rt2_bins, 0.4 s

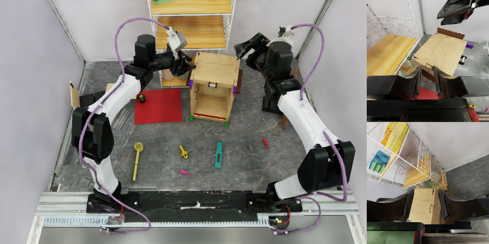R 465 -192 329, 97 18 -17, 3 -77 -64, 69. L 451 1 288, 39 -91 -15, -92 -38 -8, 32. Camera -189 12 955, 50 2 -87, 0 -100 -3

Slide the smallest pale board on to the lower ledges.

0 126 150 128 93 139 145 40 130 167 111 135 118 127 157
